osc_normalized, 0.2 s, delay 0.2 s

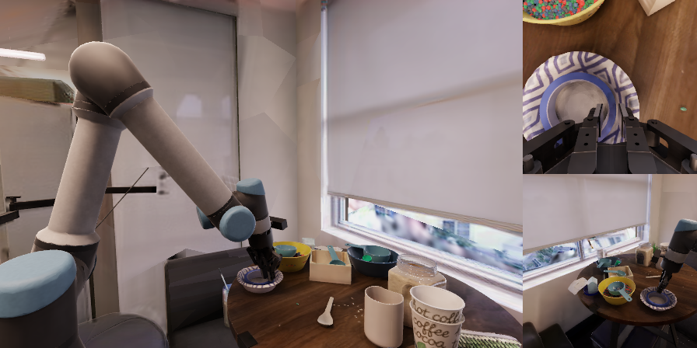R 519 130 57, 24 8 -97, 34 -94 0, 19. Camera 163 -551 414, 44 89 -6, 90 -44 -1

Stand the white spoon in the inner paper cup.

[-0.009, -0.317, 0.026, 0.061, -0.095, 0.109, -0.37]
